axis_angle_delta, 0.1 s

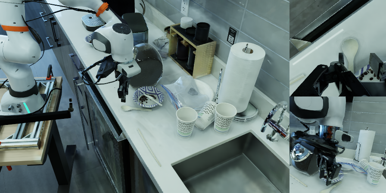R 480 -111 80, -1 1 -100, 23 97 1, 49. Camera 506 -1091 921, 5 76 -65, 100 -6 0

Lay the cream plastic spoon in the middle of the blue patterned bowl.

position: 0.2 -0.4 0.4; rotation: -0.14 -0.15 0.98 3.1; gripper: 4.8
